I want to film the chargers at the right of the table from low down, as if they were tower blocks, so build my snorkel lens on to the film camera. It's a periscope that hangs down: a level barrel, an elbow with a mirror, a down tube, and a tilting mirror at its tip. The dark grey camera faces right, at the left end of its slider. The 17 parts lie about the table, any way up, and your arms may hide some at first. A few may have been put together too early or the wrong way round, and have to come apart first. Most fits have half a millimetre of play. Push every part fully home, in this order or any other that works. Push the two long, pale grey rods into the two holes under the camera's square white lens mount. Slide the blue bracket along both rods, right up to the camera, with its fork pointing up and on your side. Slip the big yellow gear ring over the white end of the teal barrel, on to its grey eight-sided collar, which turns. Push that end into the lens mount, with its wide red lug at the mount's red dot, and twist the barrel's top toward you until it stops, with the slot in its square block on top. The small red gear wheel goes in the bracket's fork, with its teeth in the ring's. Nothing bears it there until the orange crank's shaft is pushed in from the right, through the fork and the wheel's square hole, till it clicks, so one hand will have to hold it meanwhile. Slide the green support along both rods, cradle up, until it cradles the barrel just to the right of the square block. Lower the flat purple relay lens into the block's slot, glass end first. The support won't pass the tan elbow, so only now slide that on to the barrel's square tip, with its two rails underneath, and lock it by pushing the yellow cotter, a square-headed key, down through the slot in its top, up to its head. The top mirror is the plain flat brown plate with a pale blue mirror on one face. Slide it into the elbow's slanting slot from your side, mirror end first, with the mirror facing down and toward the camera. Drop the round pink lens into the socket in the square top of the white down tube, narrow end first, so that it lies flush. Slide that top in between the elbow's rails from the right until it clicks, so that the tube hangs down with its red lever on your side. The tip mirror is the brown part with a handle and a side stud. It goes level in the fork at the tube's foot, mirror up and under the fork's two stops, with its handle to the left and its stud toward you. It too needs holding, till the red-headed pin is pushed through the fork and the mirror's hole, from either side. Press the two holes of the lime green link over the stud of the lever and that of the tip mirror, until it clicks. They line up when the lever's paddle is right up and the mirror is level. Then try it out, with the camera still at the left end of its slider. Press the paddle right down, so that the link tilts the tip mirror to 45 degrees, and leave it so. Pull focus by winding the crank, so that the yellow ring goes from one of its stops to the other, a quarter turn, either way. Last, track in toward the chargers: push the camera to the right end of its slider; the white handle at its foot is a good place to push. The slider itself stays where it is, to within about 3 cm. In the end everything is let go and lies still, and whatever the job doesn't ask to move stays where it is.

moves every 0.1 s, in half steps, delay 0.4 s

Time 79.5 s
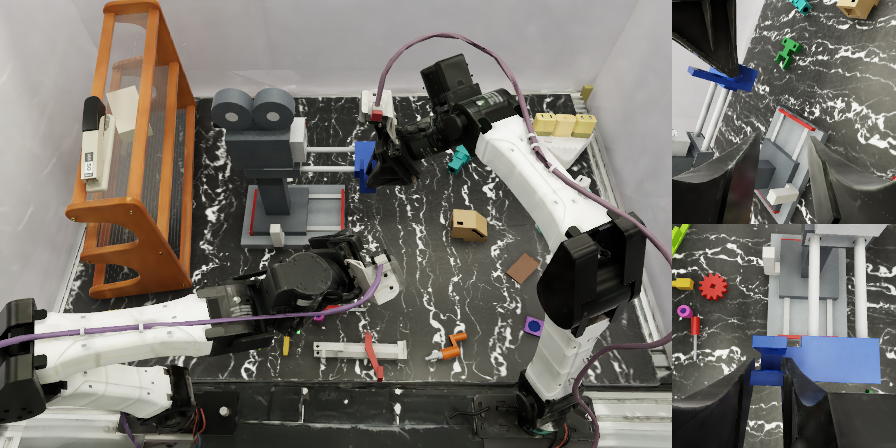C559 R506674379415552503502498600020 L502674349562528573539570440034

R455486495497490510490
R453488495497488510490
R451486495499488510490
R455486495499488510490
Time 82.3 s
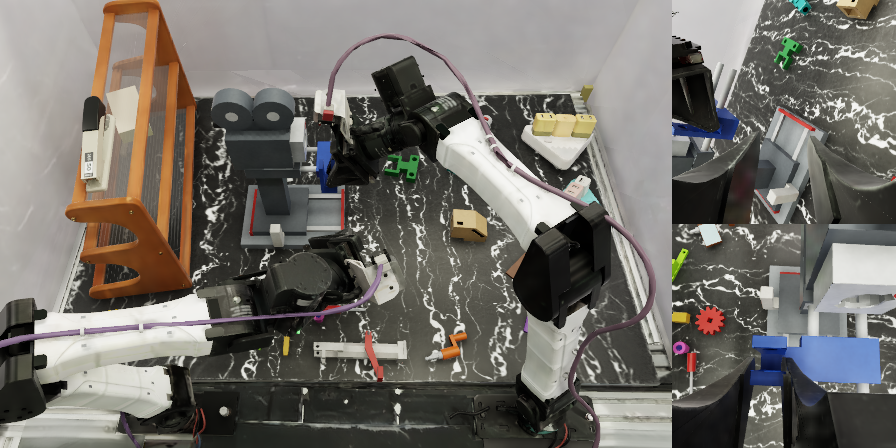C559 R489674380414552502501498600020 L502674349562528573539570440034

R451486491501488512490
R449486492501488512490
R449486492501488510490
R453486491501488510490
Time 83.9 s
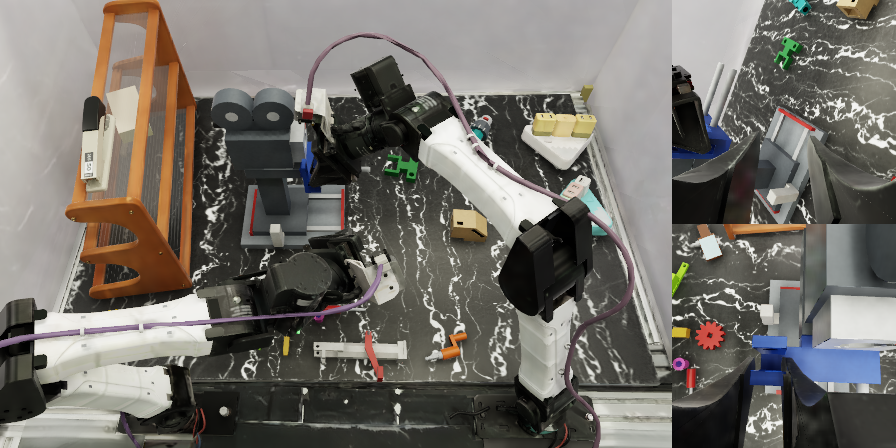C559 R482674380414552501501499600020 L502674349562528573539570440034

R494500501500498502524 L436456505482484502500
R516514514497508494500 L424434505481480496540
R531522529497514490500 L416436501477478495540
R536526530497516488500 L409454500475478497540
R543520527497514488500 L403470497472476499516
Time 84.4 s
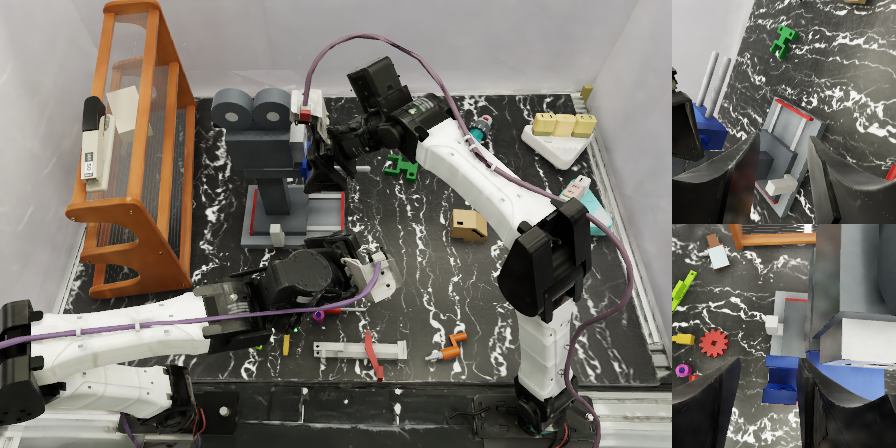C559 R480672378413549498497498600043 L500676349560532573537570439034

R549512525497514488500 L401482493470476497511
R553508524497514488500 L412488490472478497500
R569492522497514488500 L410496486473476493500
R583476521497512488500 L410502484473474491500
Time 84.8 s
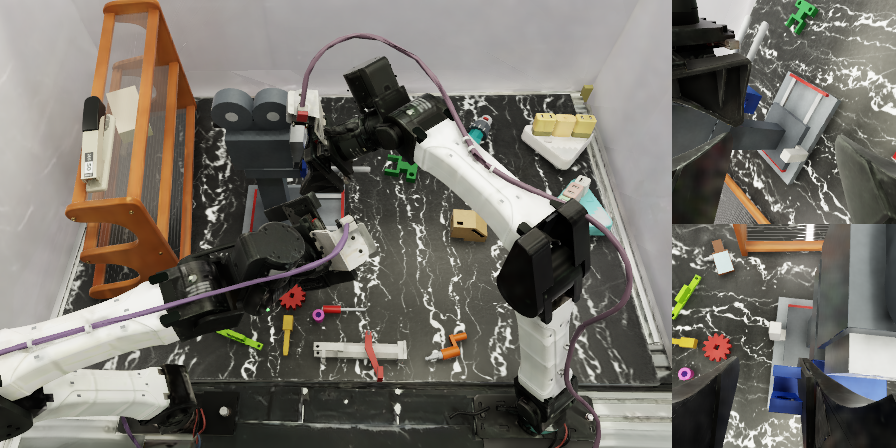C559 R478671377412547497495498600045 L487666351551538577547562438081

R584472517497510490500 L420502485475478491500
R583478521499522492500 L422506483477476489500
R581494523499534492500 L423510478478476486500
R573502522499538492500 L431514480480478486500
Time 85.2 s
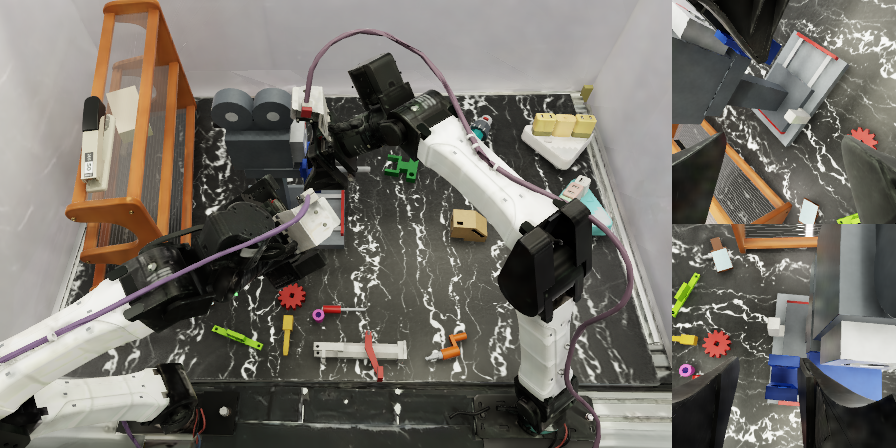C559 R481670378412548498497499600045 L473666352541548578557553437087

R573498536503546492511 L429524476480478486500
R572498552505552493511 L429540474480478486500
R573508558503554494508 L433552473479478488500
R577516562503558494500 L432558469479478490500
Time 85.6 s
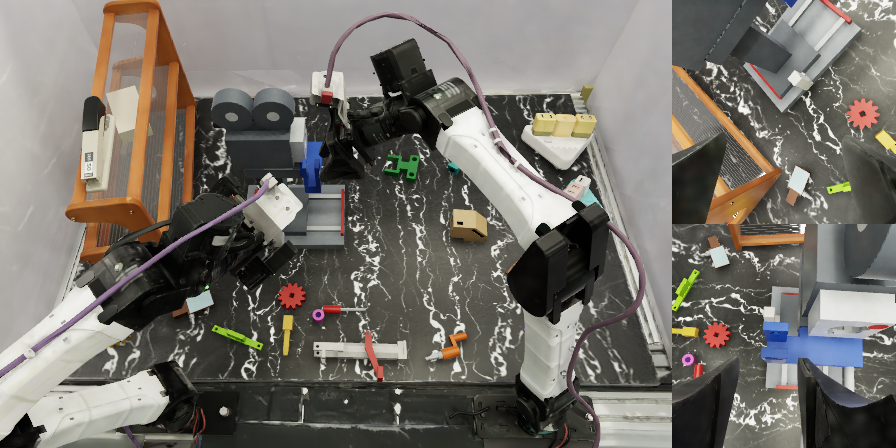C559 R487665379412547501501499600045 L460668351532555577568543441087

R578516564505560493500 L436558469481480488500
R575514560505558493500 L442556470481482488500
R582512565508564495500 L442558470483482488500
R588514571508570497500 L448556468485486488500
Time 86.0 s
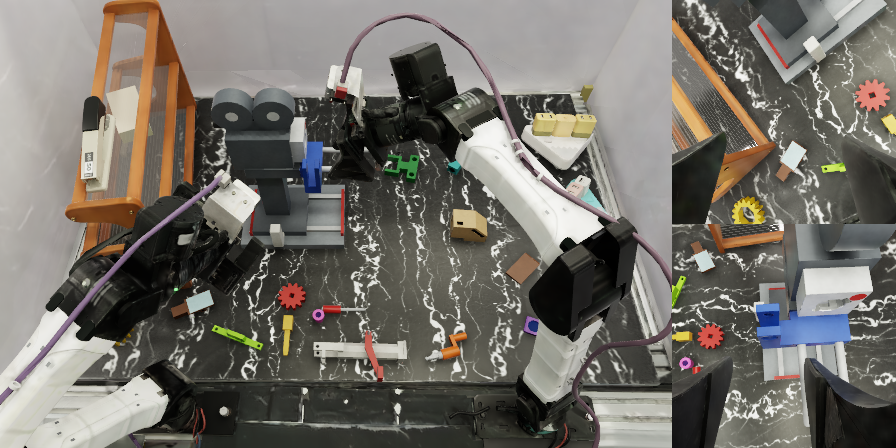C559 R492662381412545514514497599055 L447672349524558578579534450087

R597524574508576499500 L450556467487488489500
R601524577510578499500 L456552467489492491500
R604526579510580501500 L464548470491496493500
R604524581512580501500 L469544473493500493500
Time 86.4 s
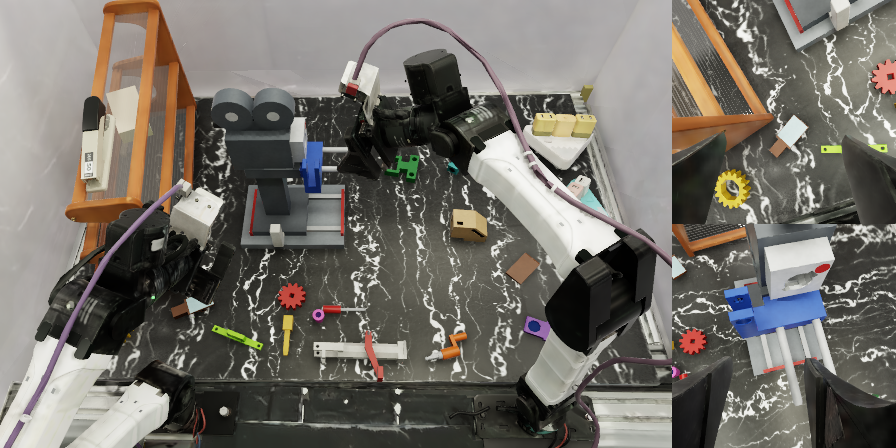C559 R497663384416544530531495595055 L436680345516562577589525462087

R607528578512582501500 L471542473495500494500
R609530576512582503500 L473540475495502494500
R611534574512582503500 L477540474497504494500
R613534572512582503500 L477540476497504494500
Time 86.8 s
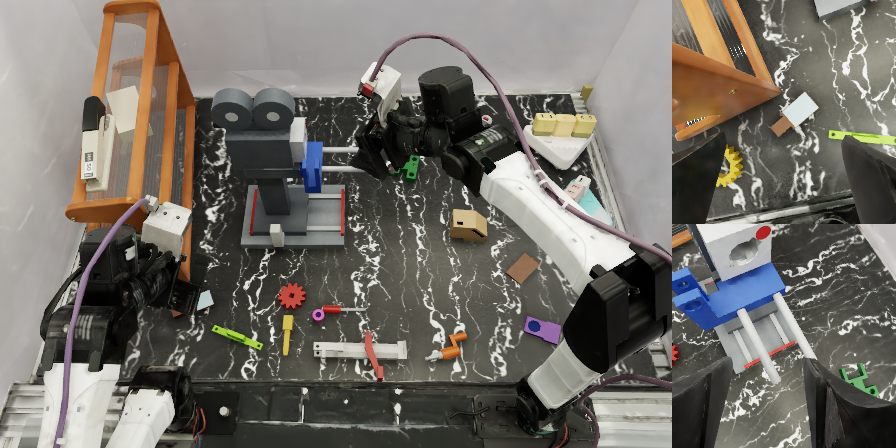C559 R505667390425542551554493584055 L426688341508565575595518474087

R615536570515582504500 L477540476499504494500
R616538567515584504500 L481538478501506494500
R616544563515584504500 L480536480503506494500
R618544561515584504500 L480538480505508491500
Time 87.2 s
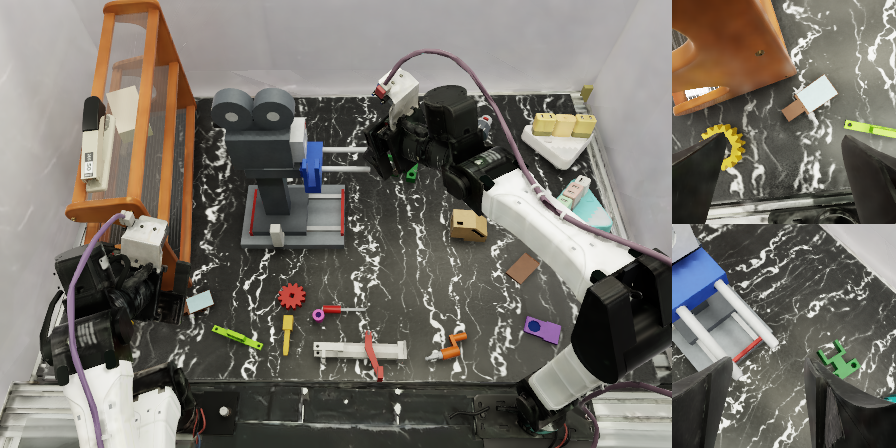C559 R512672396440539570574492567055 L417694338502567574598515484087

R618556561513584505500 L478540482507506491500
R619574559510584503500 L478544484509506491500
R621590557506584501500 L476544487513506490500
R622594551506584501500 L473540489515504492500
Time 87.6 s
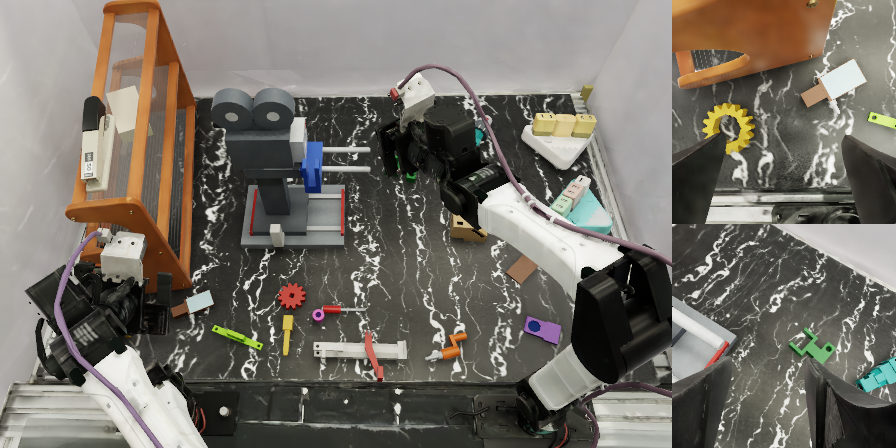C559 R519677402458535584587491548055 L410699334496567574599513493087

R624588546508582503500 L465542490521500492500
R625584540510582503500 L459544493526498495500
R614566527508570501500 L466530502526502501500
R611568522508568501500 L458528507531500505500
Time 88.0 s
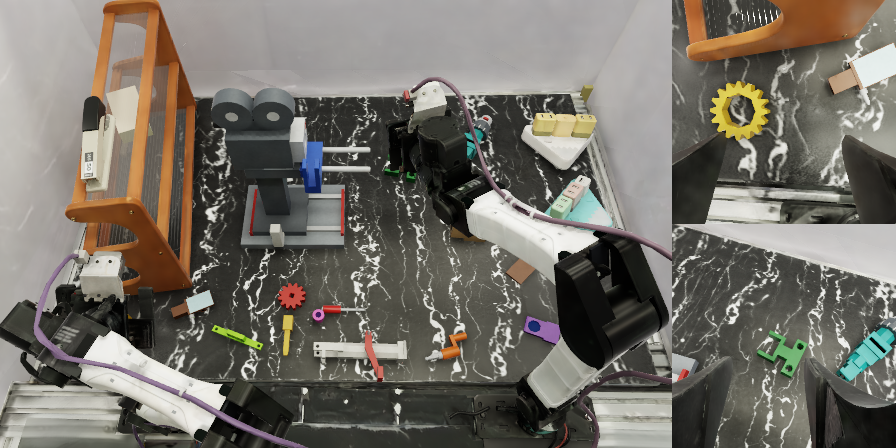C559 R529685410484528595598493519055 L401707329491567574600509504087

R615572519508568501500 L451528510535496506500
R610570516506564499500 L455528509535494504500
R614584515504566500500 L471512511527498507500
R614578513506566499500 L486492518519504512500
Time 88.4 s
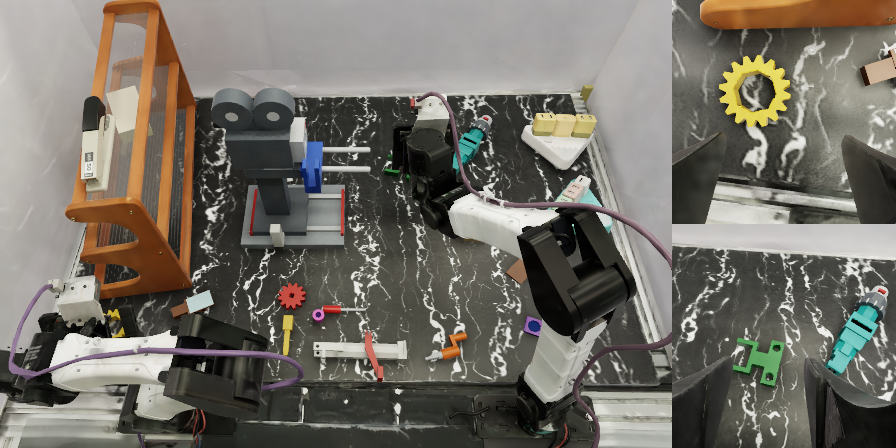C559 R535695416505525597600495496055 L394716325490563577599501513087

R610566514508566501500 L494480519516506514500
R604556512508562499500 L504482518513506509500
R597540507508556499500 L510488515512506503500
R591530504508550499500 L514490515512506501500
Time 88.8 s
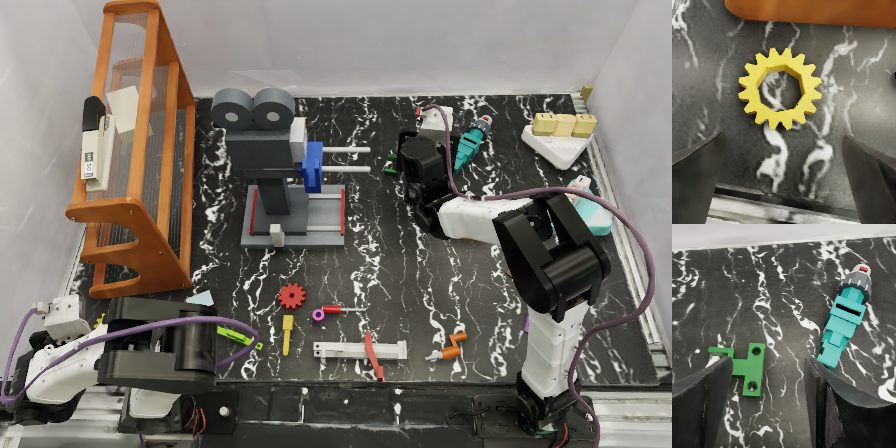C559 R541705420521523595598498479055 L388722324487556582598496519087

R588530498506546497500 L513492513510504499500
R584530497504544496500 L511494509508504497500
R582532493501542494500 L509496505504502496500
R582532493501540494500 L506498503
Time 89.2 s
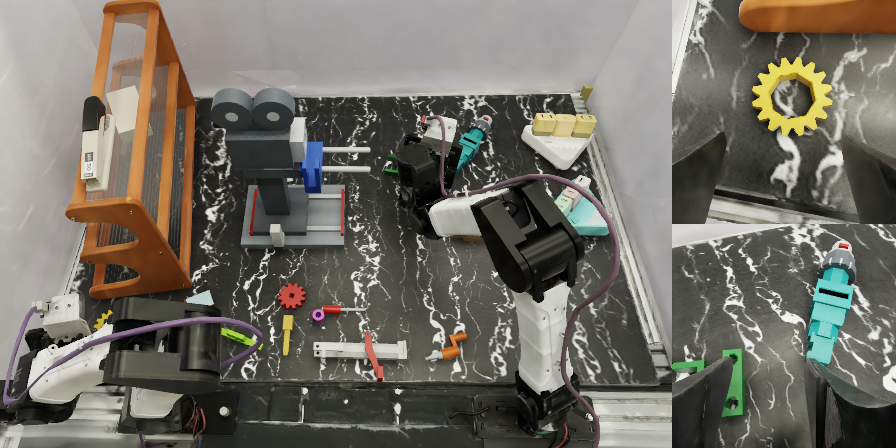C559 R546714423535522591593500464055 L386721325484553583598502517087

R581530491499540494500
R581530491499538494500
R579526489499536494500
R575524486497534492500
